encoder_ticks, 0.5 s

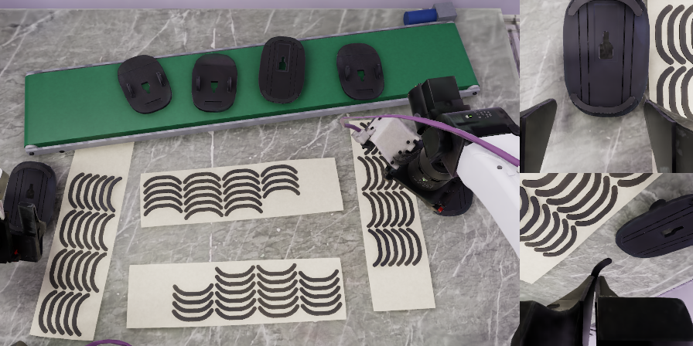R joints 11 94 70 -60 4 -42, 291 -285 96, 13 -4 -99, 79 -61 12, 5. L joints 33 60 16 1 28 26, 252 386 42, 80 -5 -60, -8 -100 -3, 85. Camera 2 -5 863, 39 -1 -92, 3 -100 2
2168,3118,2847,1370,2088,1568,5,2421,2732,2232,2059,2366,2343,85

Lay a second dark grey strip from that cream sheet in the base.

2081,3014,2710,1506,2045,1142,0,2431,2722,2221,2071,2395,2354,86
